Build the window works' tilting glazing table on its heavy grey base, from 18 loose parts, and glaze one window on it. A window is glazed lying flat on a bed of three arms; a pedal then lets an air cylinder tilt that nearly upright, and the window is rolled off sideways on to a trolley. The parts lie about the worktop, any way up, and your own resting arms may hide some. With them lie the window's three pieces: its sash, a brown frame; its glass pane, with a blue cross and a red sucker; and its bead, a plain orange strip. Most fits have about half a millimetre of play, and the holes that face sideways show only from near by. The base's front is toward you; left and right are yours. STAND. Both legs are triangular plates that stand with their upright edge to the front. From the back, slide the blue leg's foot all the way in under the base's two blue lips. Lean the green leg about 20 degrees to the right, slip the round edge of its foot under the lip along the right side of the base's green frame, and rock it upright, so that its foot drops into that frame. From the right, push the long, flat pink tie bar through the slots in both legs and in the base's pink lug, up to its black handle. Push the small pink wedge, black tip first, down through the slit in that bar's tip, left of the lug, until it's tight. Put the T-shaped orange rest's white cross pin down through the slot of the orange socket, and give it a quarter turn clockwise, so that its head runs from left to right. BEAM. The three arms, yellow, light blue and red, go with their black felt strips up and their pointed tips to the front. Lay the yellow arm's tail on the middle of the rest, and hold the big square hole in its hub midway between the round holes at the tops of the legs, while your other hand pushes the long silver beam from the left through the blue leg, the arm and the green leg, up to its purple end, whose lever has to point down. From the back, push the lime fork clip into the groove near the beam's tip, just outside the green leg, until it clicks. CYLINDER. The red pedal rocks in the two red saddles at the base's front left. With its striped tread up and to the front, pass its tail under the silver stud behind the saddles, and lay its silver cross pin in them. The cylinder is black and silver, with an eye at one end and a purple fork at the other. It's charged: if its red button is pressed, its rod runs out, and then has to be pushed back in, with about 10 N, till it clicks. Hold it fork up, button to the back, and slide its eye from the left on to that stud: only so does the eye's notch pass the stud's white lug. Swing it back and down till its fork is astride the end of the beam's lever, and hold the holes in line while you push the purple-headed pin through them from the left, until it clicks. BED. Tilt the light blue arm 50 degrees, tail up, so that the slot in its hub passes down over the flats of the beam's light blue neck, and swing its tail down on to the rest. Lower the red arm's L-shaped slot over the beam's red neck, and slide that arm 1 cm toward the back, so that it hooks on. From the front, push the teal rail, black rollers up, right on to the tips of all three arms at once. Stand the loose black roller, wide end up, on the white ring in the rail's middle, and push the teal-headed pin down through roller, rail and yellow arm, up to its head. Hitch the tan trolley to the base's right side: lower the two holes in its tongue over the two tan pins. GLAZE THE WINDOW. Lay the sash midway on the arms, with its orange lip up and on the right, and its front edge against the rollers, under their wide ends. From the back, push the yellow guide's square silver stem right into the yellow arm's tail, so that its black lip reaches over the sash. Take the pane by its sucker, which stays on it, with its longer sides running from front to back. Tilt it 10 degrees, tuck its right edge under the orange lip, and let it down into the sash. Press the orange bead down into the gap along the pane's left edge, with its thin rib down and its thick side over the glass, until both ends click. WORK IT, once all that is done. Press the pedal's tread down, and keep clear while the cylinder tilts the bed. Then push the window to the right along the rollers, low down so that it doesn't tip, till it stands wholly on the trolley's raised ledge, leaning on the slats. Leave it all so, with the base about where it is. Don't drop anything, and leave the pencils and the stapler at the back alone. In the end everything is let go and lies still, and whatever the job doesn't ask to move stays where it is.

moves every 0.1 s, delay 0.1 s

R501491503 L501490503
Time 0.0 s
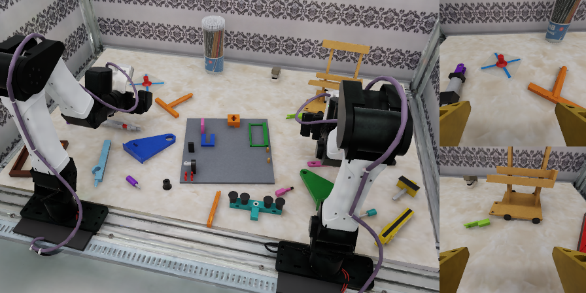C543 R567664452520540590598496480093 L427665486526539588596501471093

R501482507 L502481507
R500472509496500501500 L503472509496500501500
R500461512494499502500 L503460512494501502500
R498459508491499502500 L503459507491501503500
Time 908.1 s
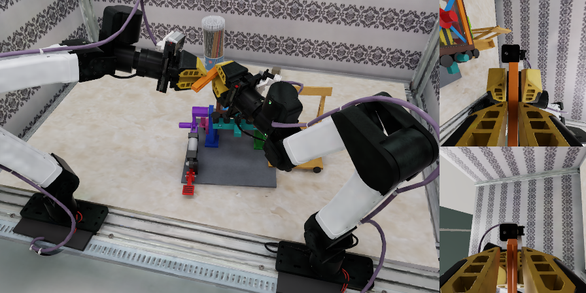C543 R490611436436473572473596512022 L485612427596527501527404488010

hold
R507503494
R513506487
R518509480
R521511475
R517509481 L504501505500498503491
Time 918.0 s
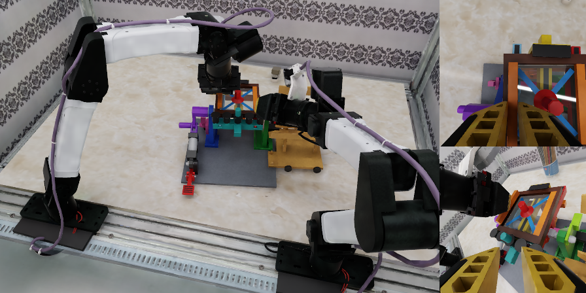C543 R516636433436535568574552543022 L493643456504586552600498496010

hold
L500501501
hold
L500502501
L500503501
L500503501
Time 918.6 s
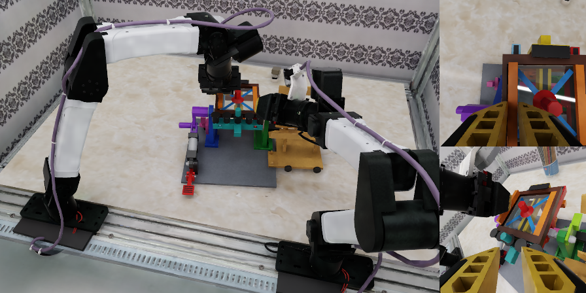C543 R516636433436535568574552543022 L493644456504585552600498496010

L499504500
L499503500
L500503499
hold
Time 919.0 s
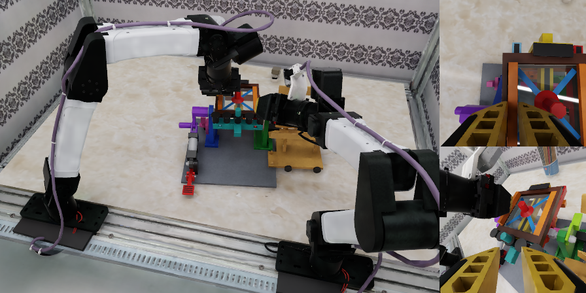C543 R516636433436535568574552543022 L493645456504585552600498496010

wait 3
L498500501
L497500501500499501491
L497500501
L497500501
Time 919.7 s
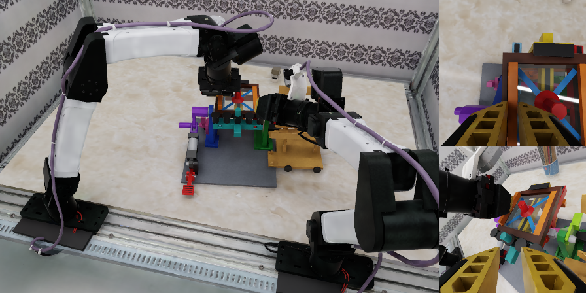C543 R516636433436535568574552543022 L493645457504585552600498497010

L497500501
L497500501
L497500501
L497500501
L497500501
L497500501
L497500501
L497500500
L497500500
L498500500
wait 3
L499501500
L498501500501501500491
L498502500
hold
L501502500
L502504500
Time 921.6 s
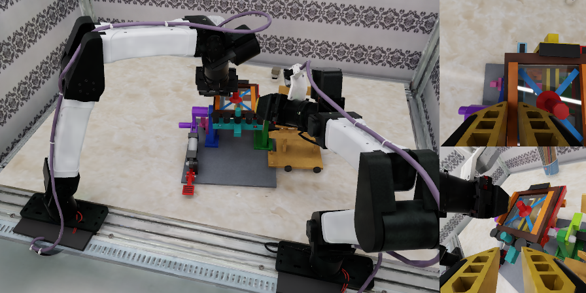C543 R516636433436535568574552543022 L491645456503585553600499497010

L502505500
L502505500
L502505500
L502505500
